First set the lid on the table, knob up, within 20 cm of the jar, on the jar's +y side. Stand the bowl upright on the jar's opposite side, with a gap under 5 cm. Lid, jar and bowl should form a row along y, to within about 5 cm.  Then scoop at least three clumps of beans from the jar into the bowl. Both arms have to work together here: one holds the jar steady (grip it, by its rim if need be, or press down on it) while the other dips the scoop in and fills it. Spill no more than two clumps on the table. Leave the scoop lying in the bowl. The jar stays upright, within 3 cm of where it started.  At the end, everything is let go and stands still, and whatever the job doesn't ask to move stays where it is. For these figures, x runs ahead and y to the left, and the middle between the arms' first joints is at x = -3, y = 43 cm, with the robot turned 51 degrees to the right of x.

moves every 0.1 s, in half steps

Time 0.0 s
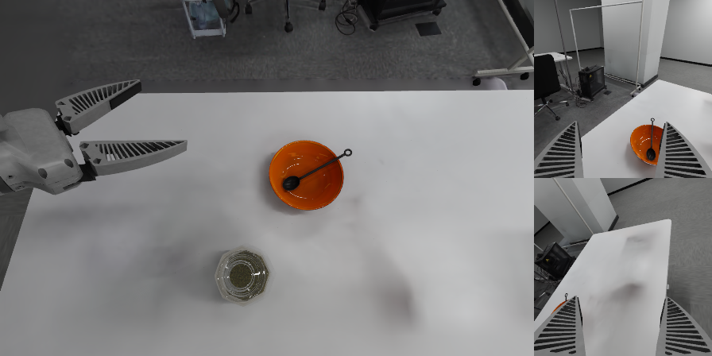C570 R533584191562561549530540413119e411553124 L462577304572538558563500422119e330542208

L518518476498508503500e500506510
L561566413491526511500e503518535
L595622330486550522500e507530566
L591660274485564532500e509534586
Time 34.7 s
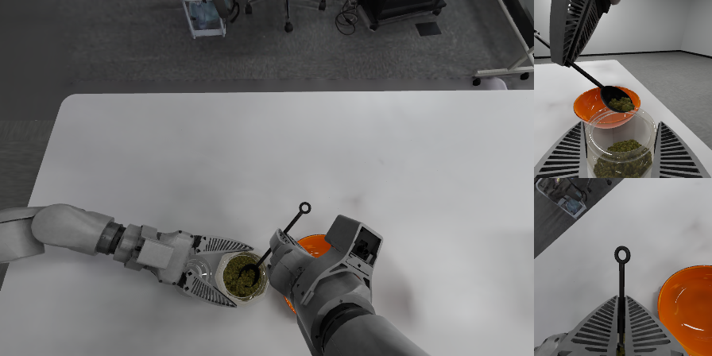C570 R508620265480586548581542458007e510547150 L489641246590536475473501404104e347557250

R535504494497506500500
R522506494
R521508493499504502500
R526508493497504500500
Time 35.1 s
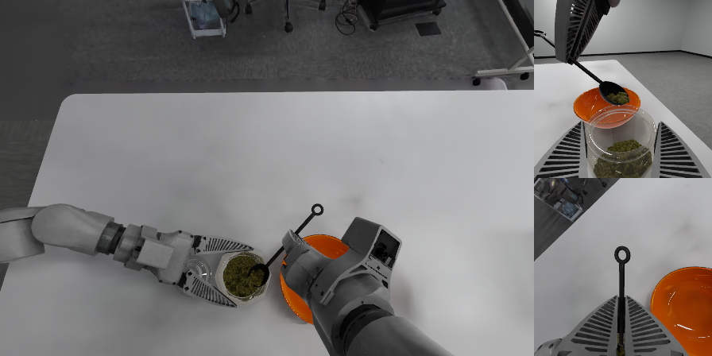C570 R512620264480586547579543455007e511545150 L489641246590536475473501404104e347557250

R533508490497506500500e514484495
R533506493497506500500e515484494
R535506494497506500500
R531506496499506502500
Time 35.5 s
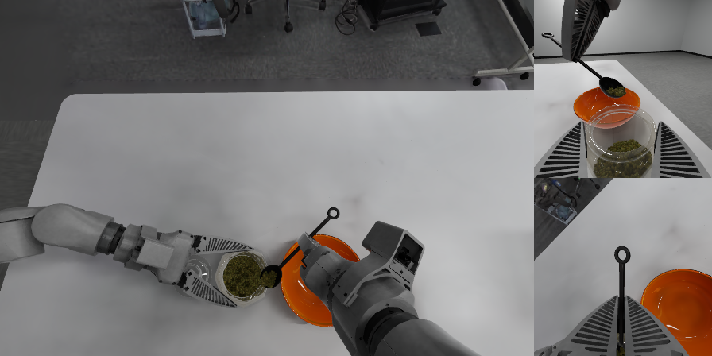C570 R519621264482586547576542451007e513543150 L489641246590536475473501404104e347557250

R526510493499506502500
R523510490
R526512490501504496500
R529514489502506494500
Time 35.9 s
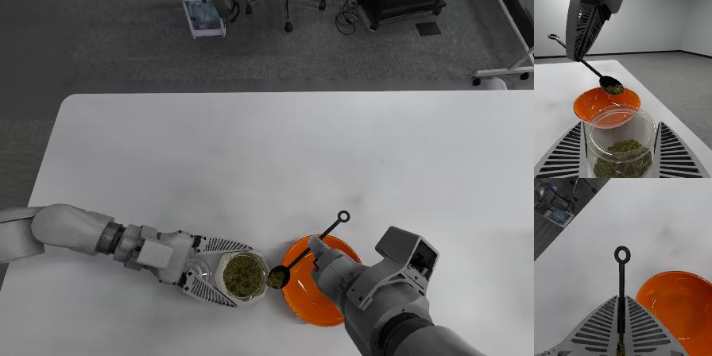C570 R524622262484586548575542449007e514543149 L489641246590536475473501404104e347557250

R527516488502508494500
R525518487502506494500e500500474
R527518485504506495500e498500473
R528520484502506494500
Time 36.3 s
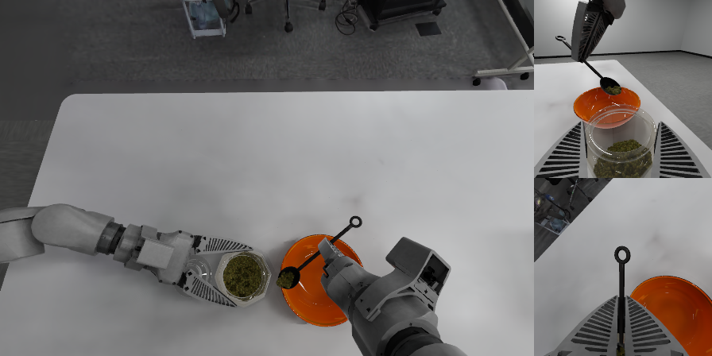C570 R529624261489586551574541447007e513543145 L489641246590536475473501404104e347557250

R525520484502508494500
R521520486505508494500
R522524484506508492500
R522526482505506491500
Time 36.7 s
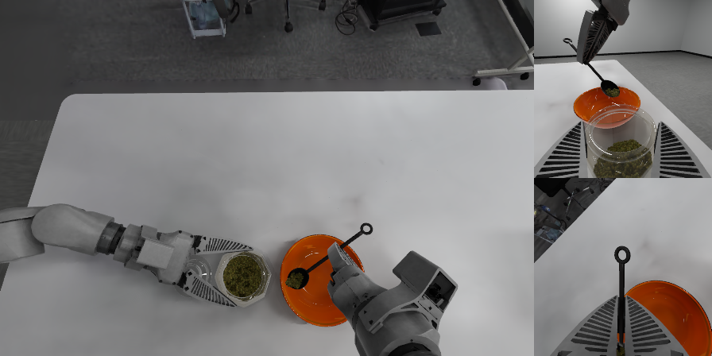C570 R534626259496584554574539445007e511544139 L489641246590536475473501404104e347557250

R519524482505506491500
R519522482505508491500
R515522484505506494500
R515522484505506494500
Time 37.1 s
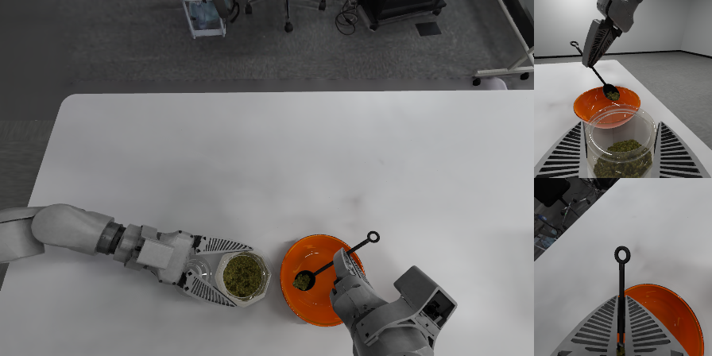C570 R538629257504582558573537443007e509545133 L489641246590536475473501404104e347557250

R517520485505506491500
R514520485505506491500
R511518486505506494500
R511518486505504494500
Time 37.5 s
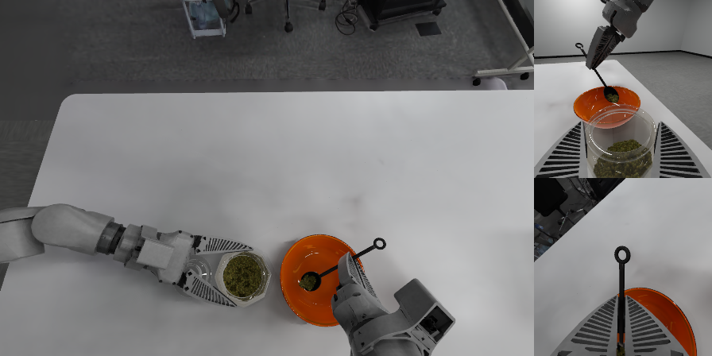C570 R542632255510579560573535441007e506546128 L489641246590536475473501404104e347557250

R510516487503504492500
R509516489502504494500
R509514489504504495500
R505510491
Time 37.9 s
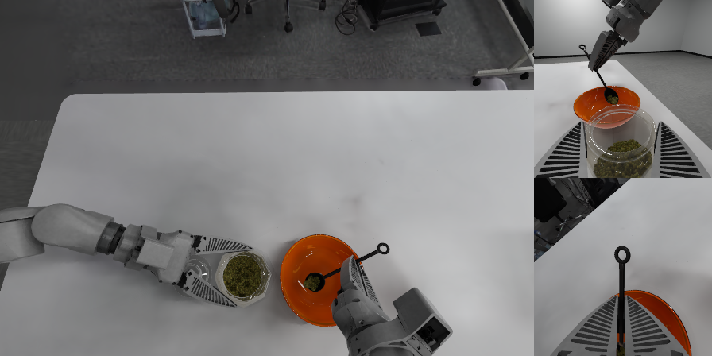C570 R544634253515577562572534440007e503547125 L489641246590536475473501404104e347557250

R503508492508502486500
R506504492514502473500
R493506489518500471500
R480512490518498471500
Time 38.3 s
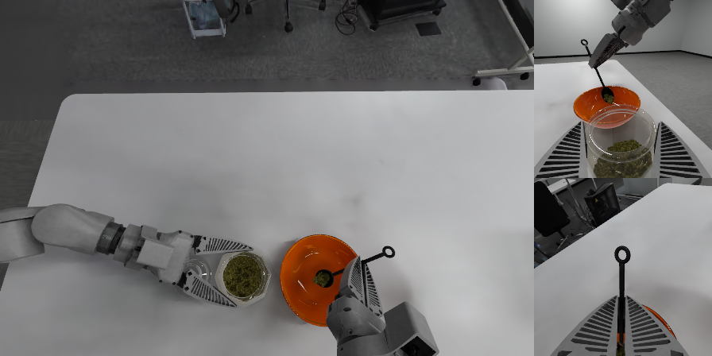C570 R547632253529566569578526443007e498549118 L489641246590536475473501404104e347557250

R479512488518500471500
R476512489517500472500
R476512492510500485500
R478508493510500485500
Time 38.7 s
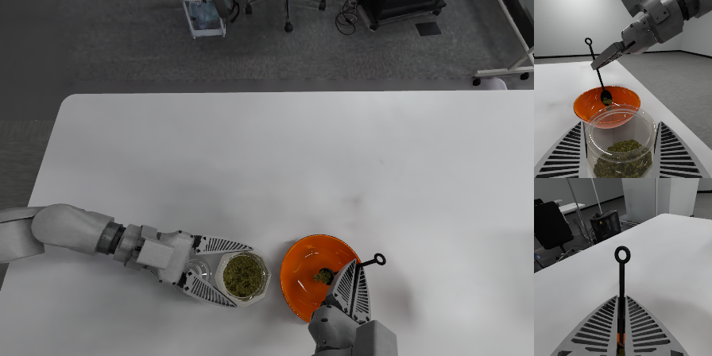C570 R545632252540552575581518445007e489552113 L489641246590536475473501404104e347557250

R484500495515498474500
R479506491514498475500
R478508493513500480500
R481506495512500481500
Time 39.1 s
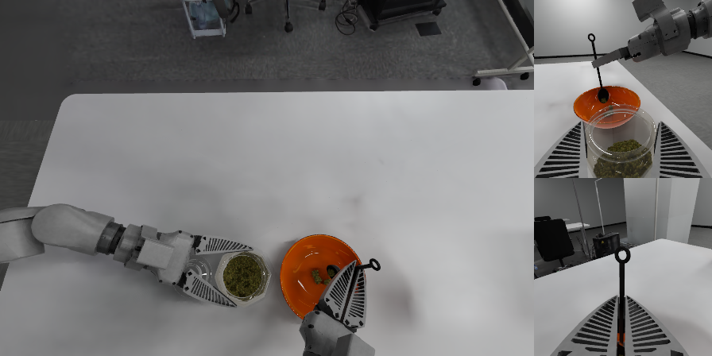C570 R544631251548537580584509446007e482556113 L489641246590536475473501404104e347557250

R482508496506500489500
R484508495507500488500
R482504496511498483500
R478510496512498481500
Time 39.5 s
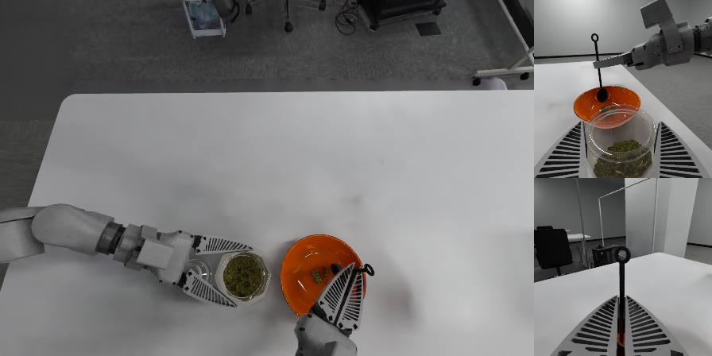C570 R544631250552526582584502446007e477559116 L489641246590536475473501404104e347557250

R481508498506498489500
R482508501
R484504500
R486506499
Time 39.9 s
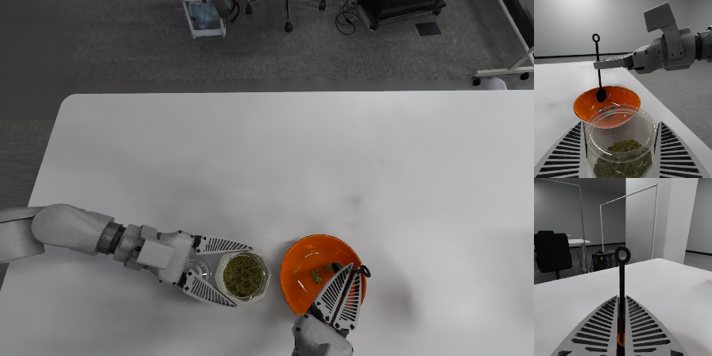C570 R543631250552523582584501446007e475561118 L489641246590536475473501404104e347557250

R486506499
R486506499
R490506500
R496504499
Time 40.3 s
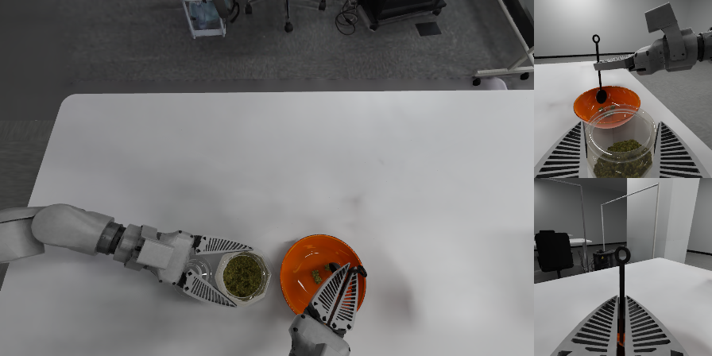C570 R542631250552523582585501447007e475560117 L489641246590536475473501404104e347557250

hold
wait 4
R503502502495502513500
R508502503487504526500
R515498504484504530500
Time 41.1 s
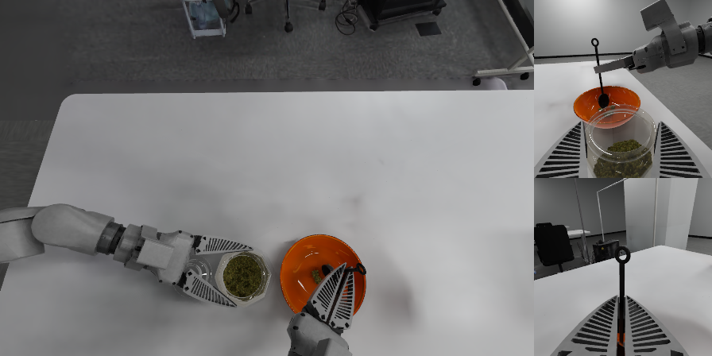C570 R541634250549534580583508445007e478558114 L489641246590536475473501404104e347557250

R519494505484504530500
R521496506485504529500
R521496506483504528500
R521500506485506529500
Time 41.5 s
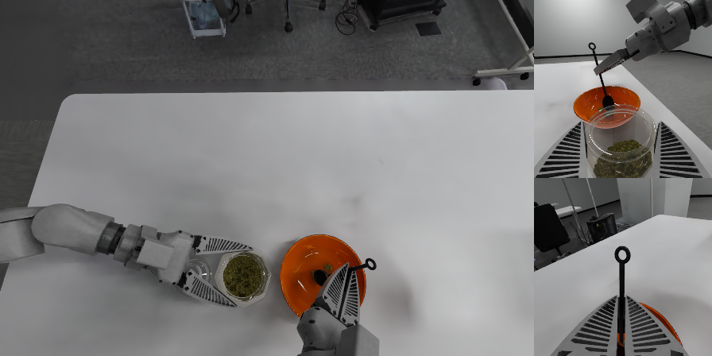C570 R542636250541554573578520441007e487553113 L489641246590536475473501404104e347557250

R521500509485506529500
R519506508485504529500
R521506509487504530500
R522512507487506530500
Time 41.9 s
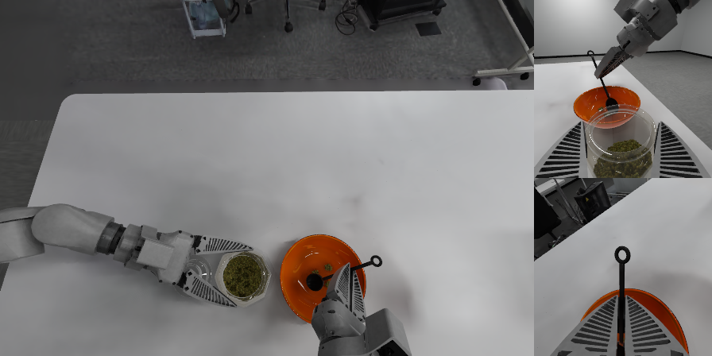C570 R544640250529571565571530436007e494552119 L489641246590536475473501404104e347557250

R521514509487506530500
R519502512494504518500
R519500512496504515500
R511512509493506522500
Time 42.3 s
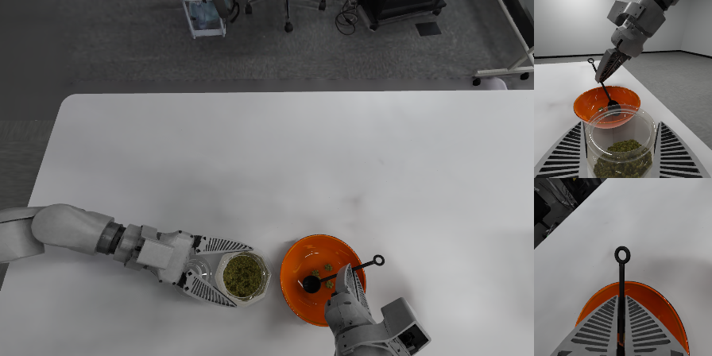C570 R545645249519579558564535431007e499552127 L489641246590536475473501404104e347557250

R514508511492504519500
R516506512494504518500
R510514510493506522500
R507514511494506521500
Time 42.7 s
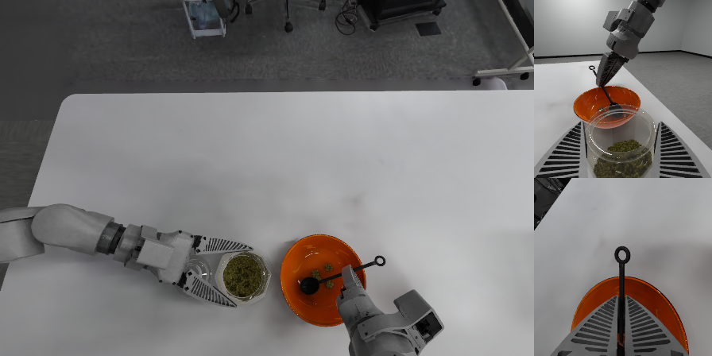C570 R546650249509585552556539427007e503551136 L489641246590536475473501404104e347557250

R506514512495504519500
R503518510494504521500
R503518510493504522500
R503506515497502513500
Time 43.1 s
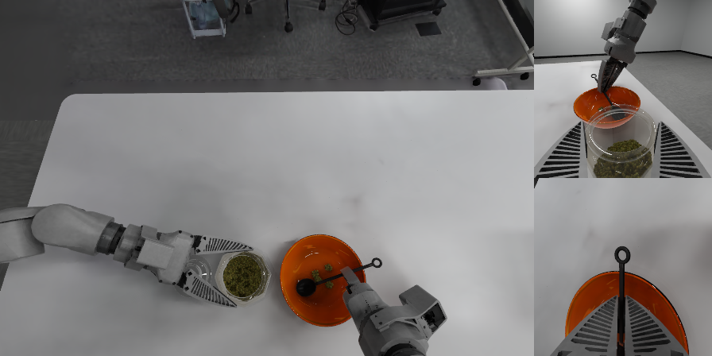C570 R547655248499588547548542423007e506550147 L489641246590536475473501404104e347557250

R505504517500502510500
R503514512499500512500
R506518512497500513500
R507514513497500510500
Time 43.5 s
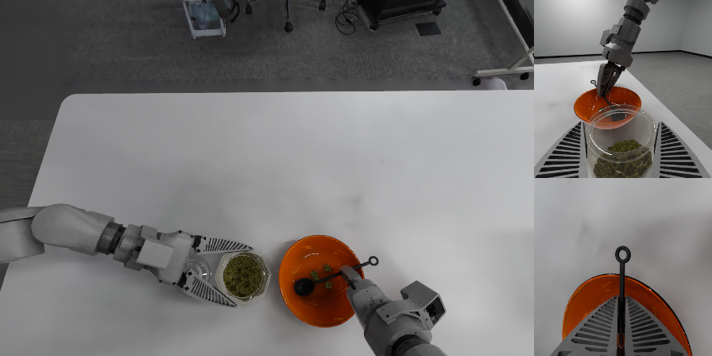C570 R546660249491589545544544422007e507549156 L489641246590536475473501404104e347557250

R506502512498500506500
R505494509
R502494507500500500514 L500500500500500500516
R502496507501500498514 L500500500500500500516
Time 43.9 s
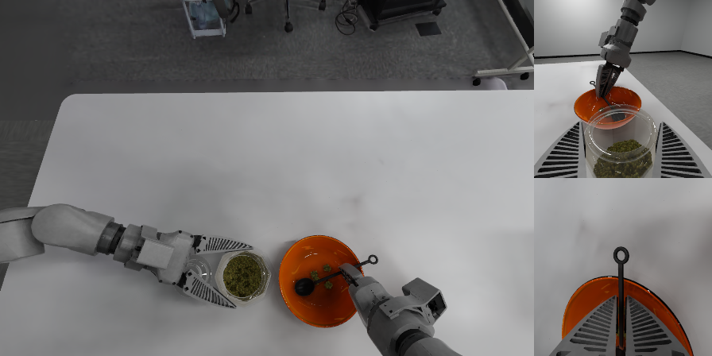C570 R547660250490589544544544422014e508547161 L489641246590536475473501404113e347557250

R504494508503500500510 L500500500500500500511
R503496505
R506498502
R505496504
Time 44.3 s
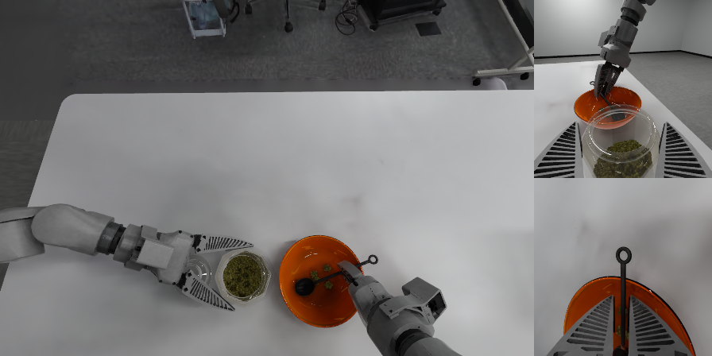C570 R547660250489589545544545422020e508547161 L489641246590536475473501404118e347557250

R503498502
hold
hold
R504474488 L486474505
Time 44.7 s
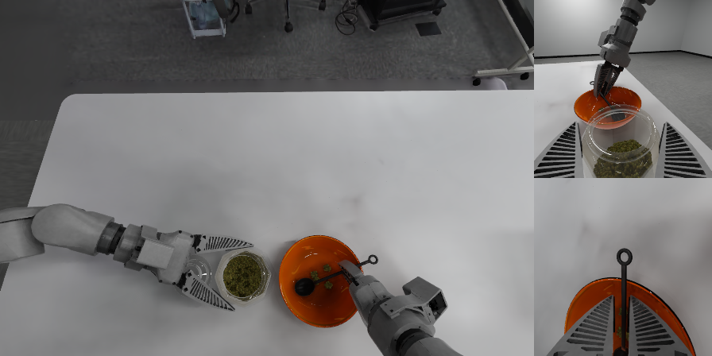C570 R547659250490589545544545422020e508547160 L489640246590536475473502404118e345556250

R507450478 L471448508
R502430468499502502527 L453434509
R499422466499500502527 L446428504
R498410470499498502540 L444416504
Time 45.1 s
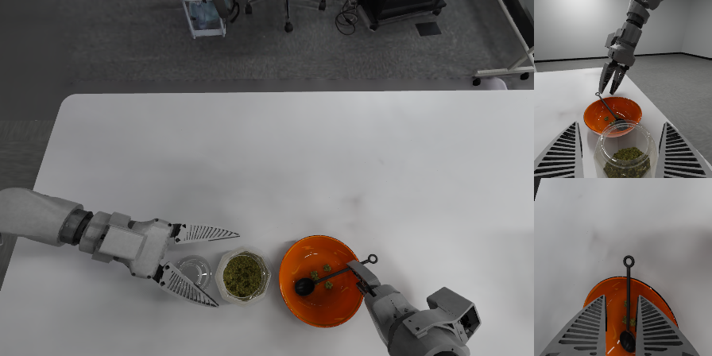C570 R549644246491589545543545422051e511545150 L482624250590535476473502404118e335549250

R497404475499500502540 L440410502
R497440485500500500533 L458450495
R496484489500498500515 L480492487
R494502495499500502505 L492508494
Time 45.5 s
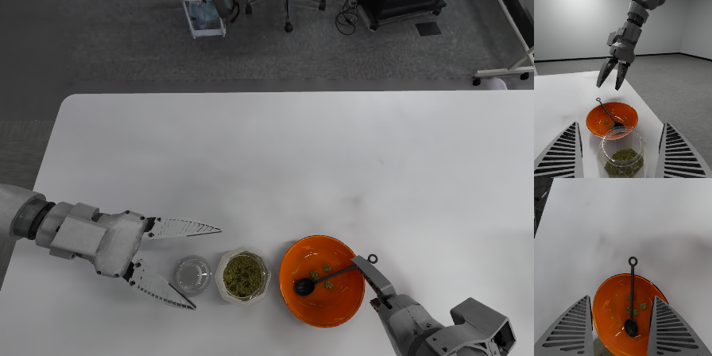C570 R549634244491589545544544422089e513543144 L476615250590536475473502404118e327541249

R494502498 L496506499
R496500499 L496506499
R496500502 L497506498
R496500502 L497506500
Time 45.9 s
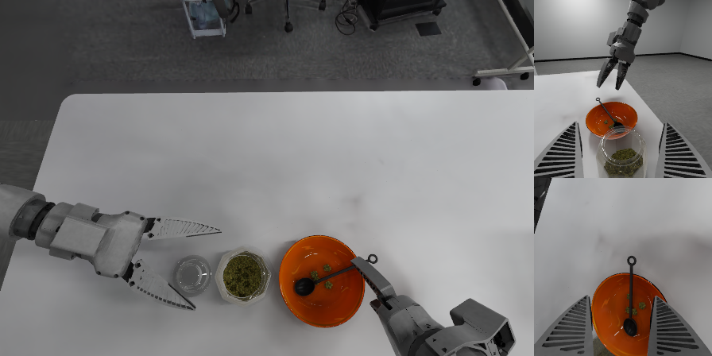C570 R549634244491589545544544421090e513543144 L475615250590536475473502404118e327541249

R496500502 L497504500
hold
hold
hold
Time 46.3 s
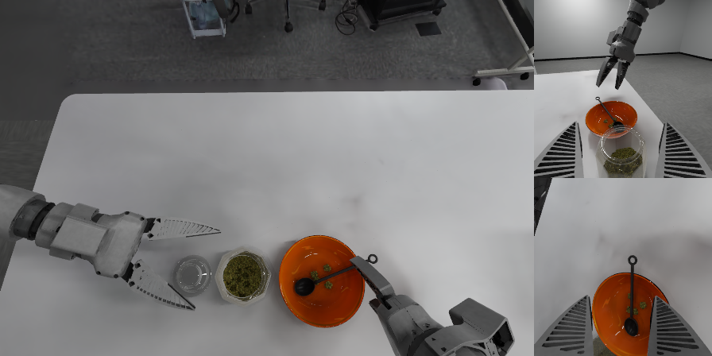C570 R549634244490589545543544422090e513544144 L475615250590536475473501404118e327541249

hold
hold
hold
hold
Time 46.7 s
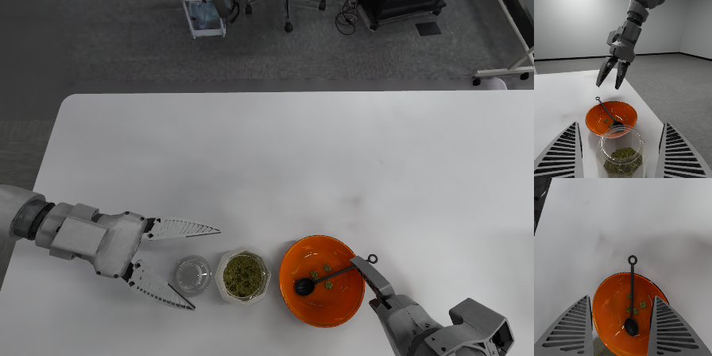C570 R549634244490589545543544422090e513544144 L475616250590536475473501404118e327541249

hold
hold
hold
hold
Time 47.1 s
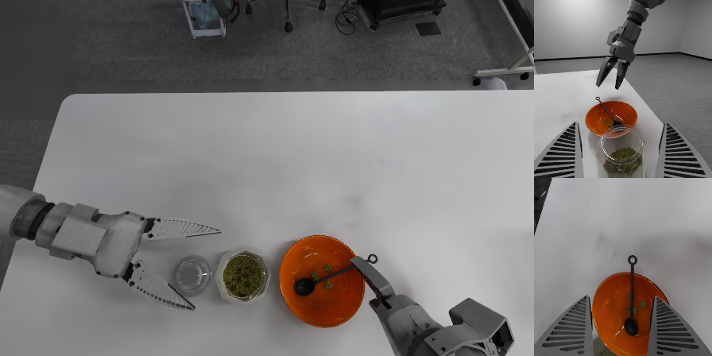C570 R549634244490589545543544422090e513544144 L475616250590536475473501404118e327541249

hold
hold
hold
hold
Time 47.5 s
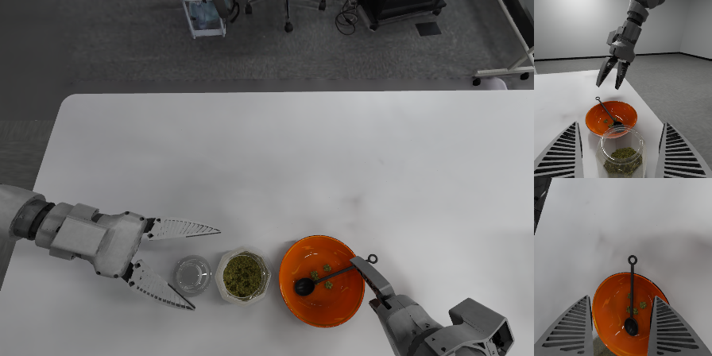C570 R549634244490589545543544422090e513544144 L475616250590536475473501404118e327541249

done
